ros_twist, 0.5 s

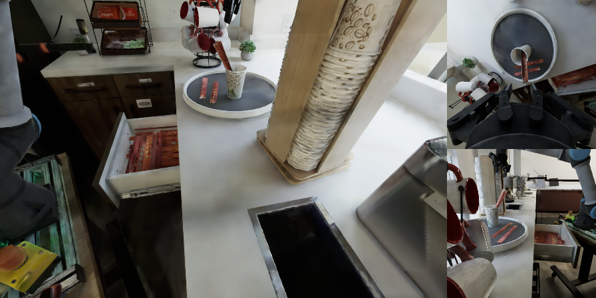R 712 -22 335, 16 51 -84, -85 -36 -38, 43. Camera 271 -527 403, 47 56 -68, 78 -63 2

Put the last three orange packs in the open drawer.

twist: {linear: {x: 0.034, y: 0.116, z: -0.235}, angular: {x: 0.16, y: 0.06, z: 0.00}}
gripper: {position: 0.043}
